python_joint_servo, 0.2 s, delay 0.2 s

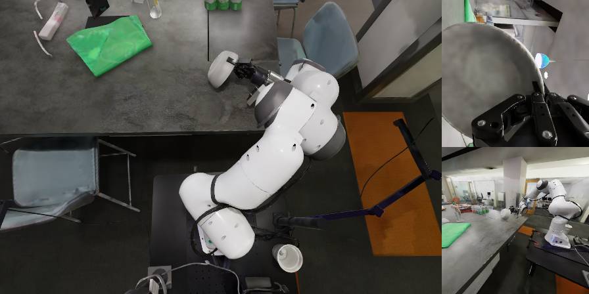R joints -54 45 20 -107 80 84 -60, 604 -88 155, 42 87 25, -13 -21 97, 6. Camera -14 -14 903, 31 -2 -95, -6 -100 0
arm.servo_j([-0.936, 0.779, 0.356, -1.868, 1.395, 1.459, -1.041])
arm.gripper.move(0.006)

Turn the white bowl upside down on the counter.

arm.servo_j([-0.929, 0.788, 0.343, -1.866, 1.379, 1.479, -1.030])
arm.gripper.move(0.020)
